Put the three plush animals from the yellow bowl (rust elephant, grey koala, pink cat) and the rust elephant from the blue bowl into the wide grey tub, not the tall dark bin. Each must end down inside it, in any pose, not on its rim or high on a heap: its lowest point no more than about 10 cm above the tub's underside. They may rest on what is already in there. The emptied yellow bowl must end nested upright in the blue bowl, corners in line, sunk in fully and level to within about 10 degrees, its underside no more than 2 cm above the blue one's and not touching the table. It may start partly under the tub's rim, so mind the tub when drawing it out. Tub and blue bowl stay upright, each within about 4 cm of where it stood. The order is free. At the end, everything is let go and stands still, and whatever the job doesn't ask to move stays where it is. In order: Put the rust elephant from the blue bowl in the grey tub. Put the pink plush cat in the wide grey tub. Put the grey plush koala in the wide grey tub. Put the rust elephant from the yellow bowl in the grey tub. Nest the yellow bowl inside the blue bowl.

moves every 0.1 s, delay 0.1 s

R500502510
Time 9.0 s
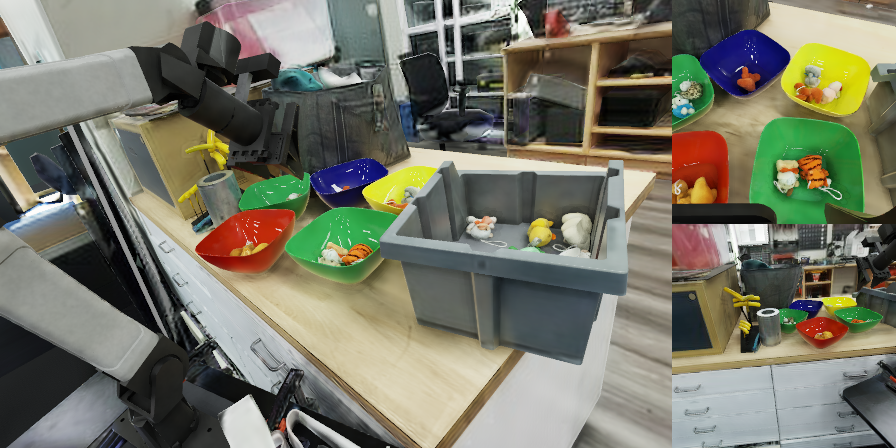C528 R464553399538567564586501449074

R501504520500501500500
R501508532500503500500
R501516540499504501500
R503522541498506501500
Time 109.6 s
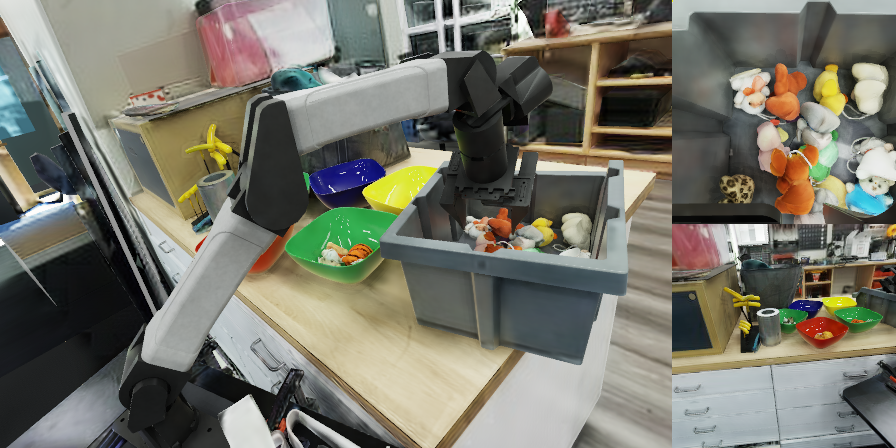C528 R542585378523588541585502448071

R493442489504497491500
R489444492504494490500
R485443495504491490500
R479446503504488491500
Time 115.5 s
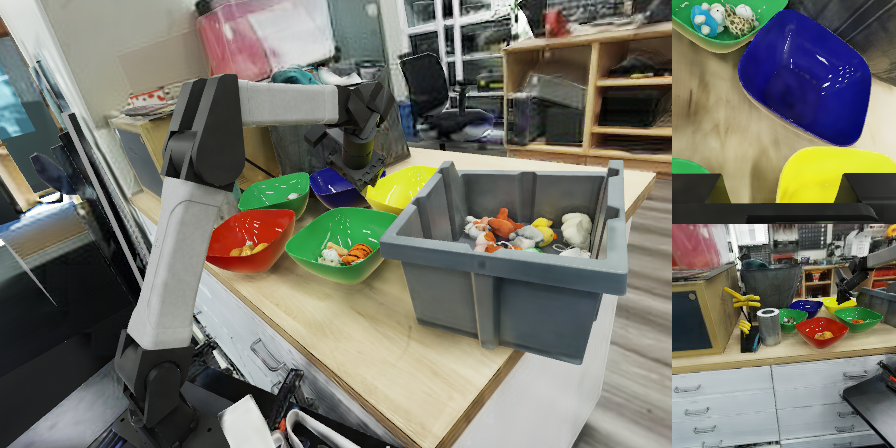C528 R498586439482570569576465555028

R501518502
R503517500
R505517498
R508515496
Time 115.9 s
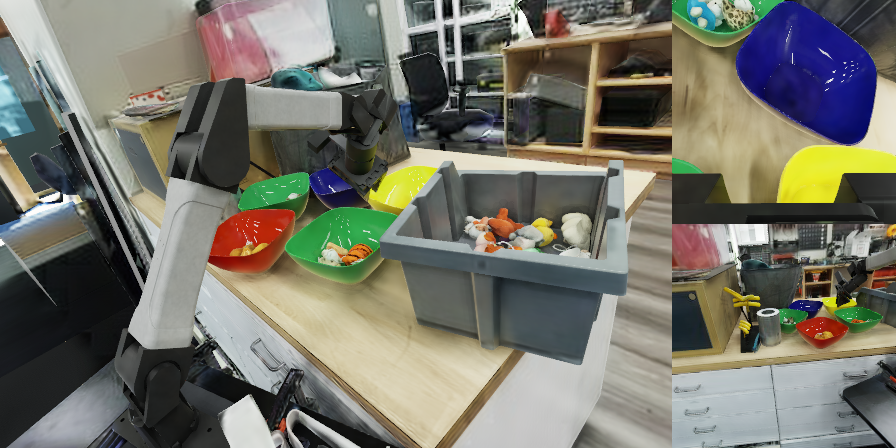C528 R498588440482570569576465555028

R512514493
R515512491
R518511489
R522510489
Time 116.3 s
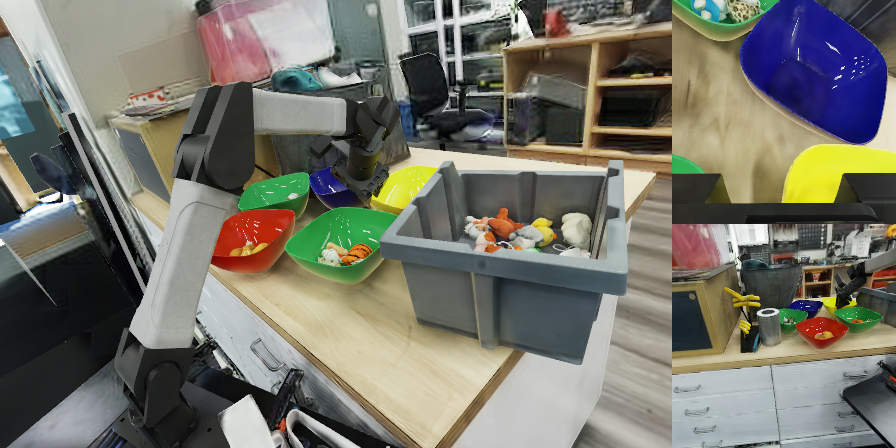C528 R499592439480571568575466557028

R523510490
R520508495
R517504499
R513502500501501499472
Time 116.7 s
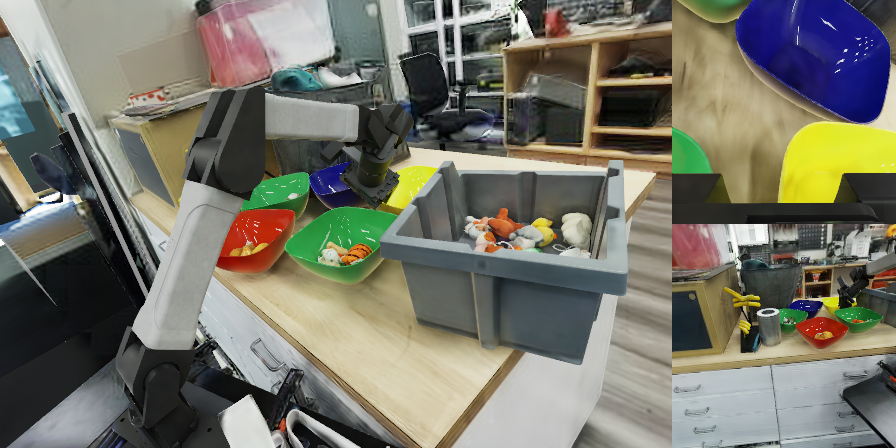C528 R503596437480571568576467557028

R511501499501501499472
R511499498501502499487
R510499498
R509500499
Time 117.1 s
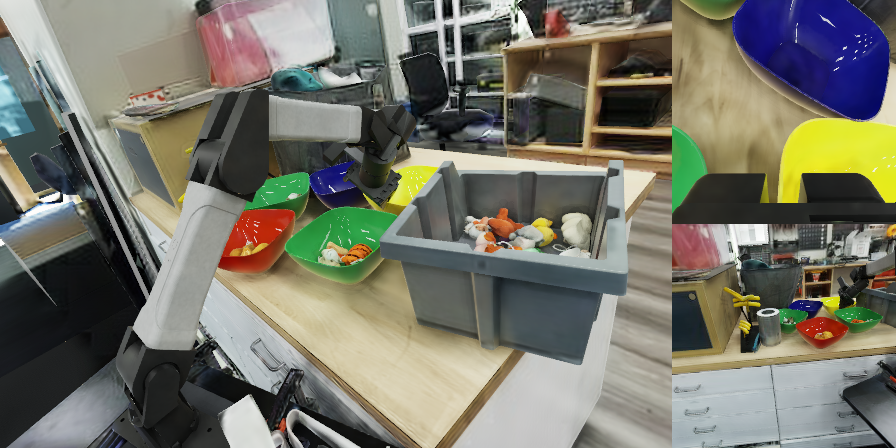C528 R504596437480571568575467557001

R508500499
R508499499
R507499499
R504496498502500502499
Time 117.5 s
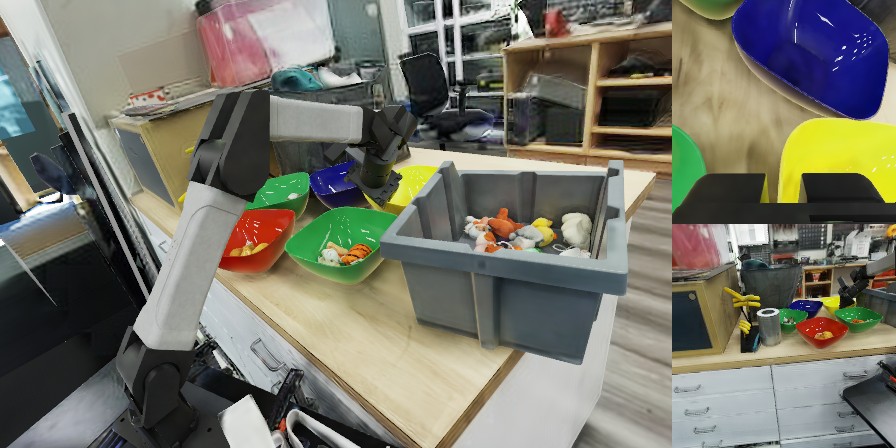C528 R504596437480570568576467556001

R500492497503498505499
R495487496505495508499
R492484496507493510499
R489482498510492511499
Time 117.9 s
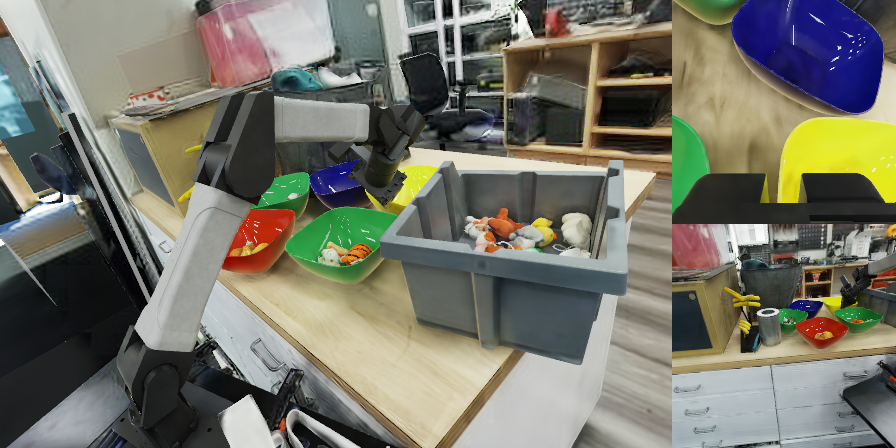C528 R505595436477569569577470556001

R487481499511491511499
R485479500511490512499
R485477501512490511499
R488477502513490509499
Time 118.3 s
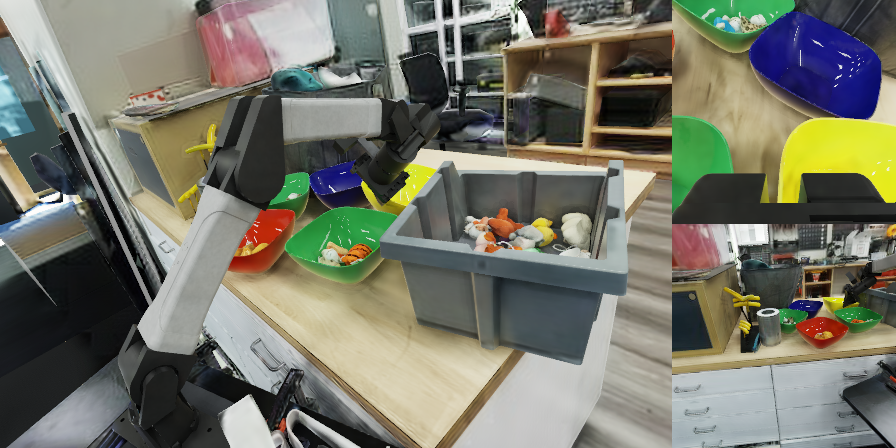C528 R503591432463560571577477559001

R489476501512490508499
R492475501512491505499
R495475502512491503499
R495474502511492499499
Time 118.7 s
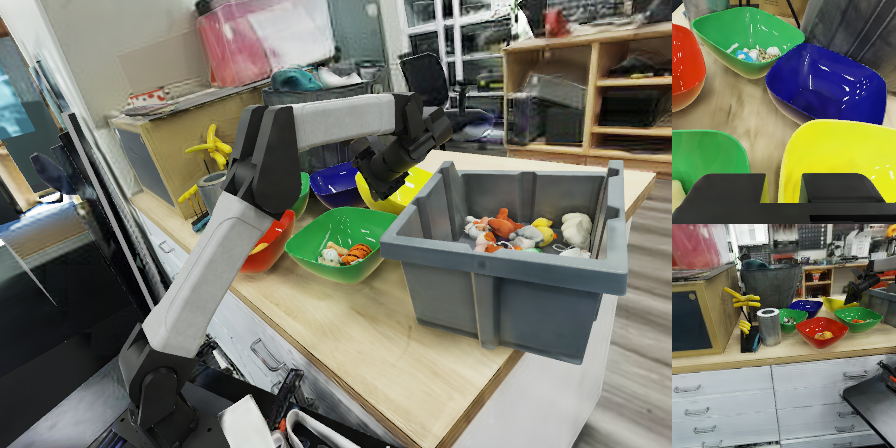C528 R500587431453552571576483563001

R497473503511492495499
R495474502507493490499
R494476502505493485499
R494481502503495488499
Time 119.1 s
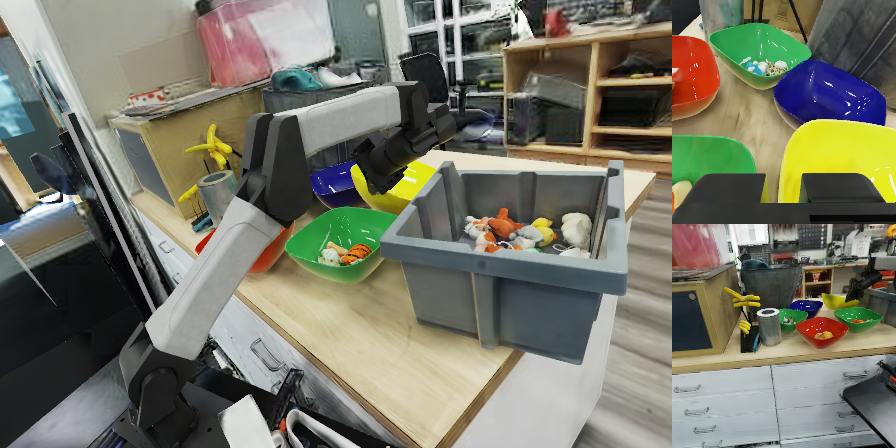C528 R499583430448548571572479567001

R494479499502496490499
R494473501503497492499
R493471502504497493499
R492471502504497493499
